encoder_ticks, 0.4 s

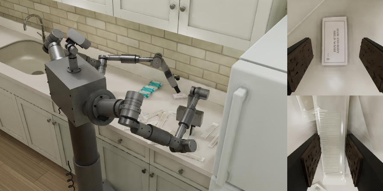R joints 139 -87 -98 -69 33 108 -1, 513 -249 18, -1 0 -100, 48 -88 -1, 28. L joints 23 101 -61 -47 -30 68 -23, 712 84 75, 43 -20 -88, -44 -90 -1, 55. Camera -553 -1268 1275, 48 67 -56, 81 -59 0
3631,1063,938,1265,2428,3273,2042,28,2307,3201,1358,1508,1702,2818,1782,55

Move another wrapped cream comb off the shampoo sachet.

3636,1067,945,1244,2432,3298,2049,24,2313,3202,1357,1508,1703,2816,1778,55
